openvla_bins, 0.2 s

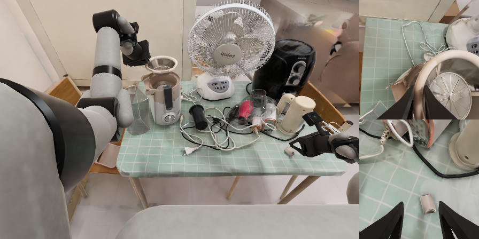R 446 91 675, -21 10 97, 94 -24 23, 41. L -131 -231 706, 28 7 96, 95 -17 -26, 12. Base. Camera 632, 0 -70 -72

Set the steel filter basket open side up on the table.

128 128 128 128 128 128 114 133 123 117 138 134 128 0 128 128 128
